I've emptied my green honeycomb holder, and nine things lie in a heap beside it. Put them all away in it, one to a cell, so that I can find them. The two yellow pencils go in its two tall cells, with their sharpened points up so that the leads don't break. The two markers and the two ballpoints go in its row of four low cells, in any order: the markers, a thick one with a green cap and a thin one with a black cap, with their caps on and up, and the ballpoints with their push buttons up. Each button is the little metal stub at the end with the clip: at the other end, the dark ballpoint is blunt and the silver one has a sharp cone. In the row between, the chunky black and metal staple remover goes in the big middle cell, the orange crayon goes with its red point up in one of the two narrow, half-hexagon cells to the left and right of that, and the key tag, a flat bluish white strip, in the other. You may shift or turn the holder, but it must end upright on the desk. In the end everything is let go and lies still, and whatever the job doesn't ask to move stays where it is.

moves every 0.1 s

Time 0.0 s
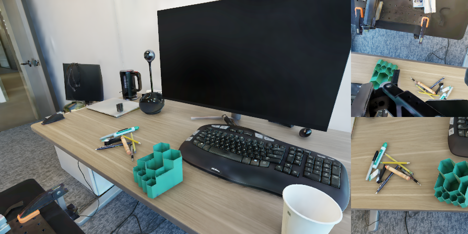C522 R414504328510599510412505546088e367437208

R504507508500497500500
R508514516500493500500
R514523526500489501460
R517529532500486501460
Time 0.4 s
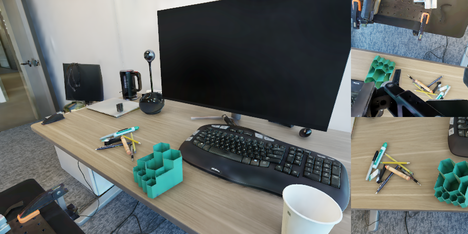C522 R416507332510599511409504541081e369434212

R519531534499485501460
R520532535499485501460
R521532536499484501460
R521531537499484500461
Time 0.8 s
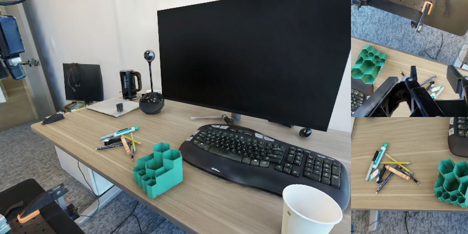C522 R421517341507599513404503529042e376427222

R517522529499487500471
R517520531499487500480
R518520534499486500490
R520523538500484500500
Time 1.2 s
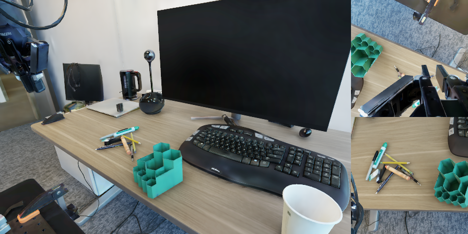C522 R425524349505599514401503517017e382421234

R516520532499487500500
R517522533499487500500
R518523535499486500500
R520526539500485500500
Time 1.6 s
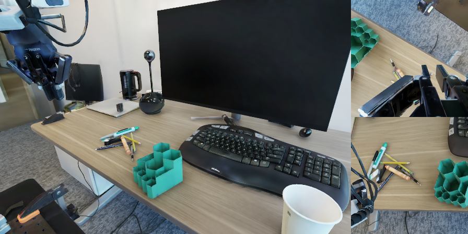C522 R429531357503599514400502505017e390419246

R517521533500487500500
R518523534499487500500
R519524536500486500500
R521526540500484500500
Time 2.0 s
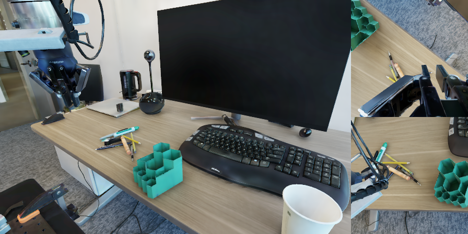C522 R433539365500599515400502493017e396418258

R518521533500487500500
R518523535500487500500
R519525537500486500500
R520527541501485500500
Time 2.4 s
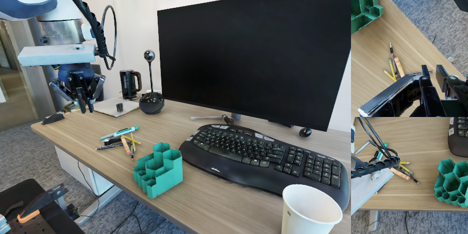C522 R438546373499599514402501480017e403420270

R517522534501488500500
R518524536501488501500
R519525537501487501500
R521527541501486501500
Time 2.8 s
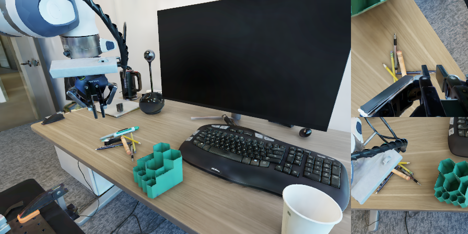C522 R442553381497599514405501468017e409424281

R518522535501489501500
R519524536501488502500
R519525538501487502500
R520527542502486502500
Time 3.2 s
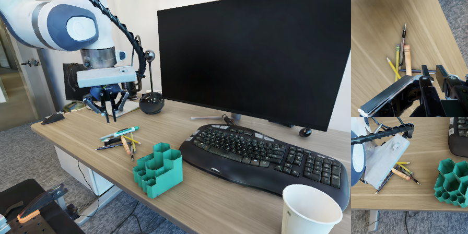C522 R446560388495599513409501459017e414429289

R516522535502489502500
R516524536501488502500
R516525538501487502500
R518527542501485502500
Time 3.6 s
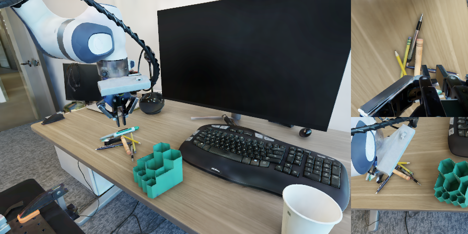C522 R451568398493599514415501447017e420437299

R515522534501488502500
R515525533500488502500
R516526532499487502500
R516526532499486502500
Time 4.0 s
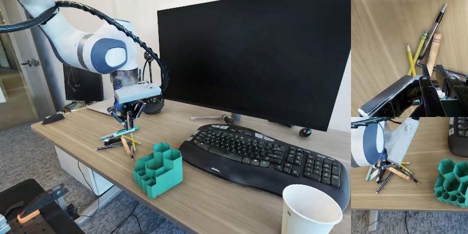C522 R454575405491599514420501440017e425445305

R513520526499489502500
R511521521499491501500
R509520515499492501500
R507518513499492501500
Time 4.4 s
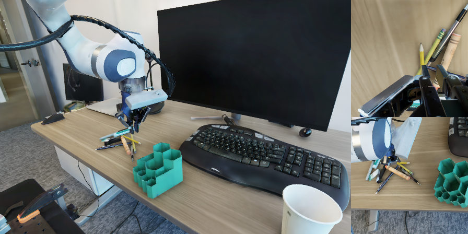C522 R457582411489599513426501433017e428453311

R506516511499493501500
R506513509499494501500
R505510507499495501500
R504508505499495500500
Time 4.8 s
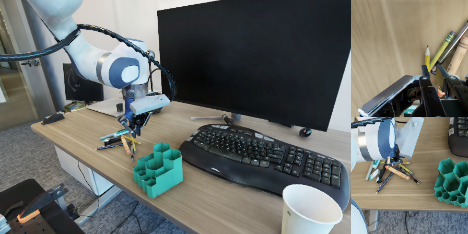C522 R458587413488598513429500430017e430457313

R503508504499495500500
R502508504499496500500
R502507504500496501500
R503505504500496500500
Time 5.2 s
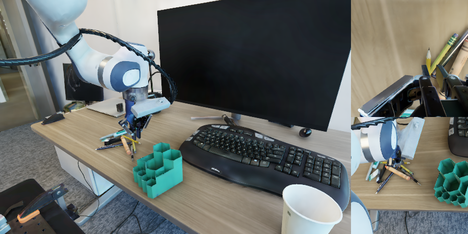C522 R458590413488599512430500429017e431459314

R503502504500497500500
R504499504
R503498505
R503498505
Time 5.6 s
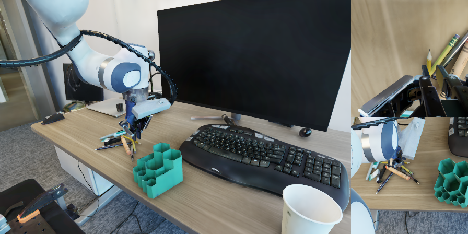C522 R458591413488599512430500428017e431460314

R503498504
R502499503
hold
hold
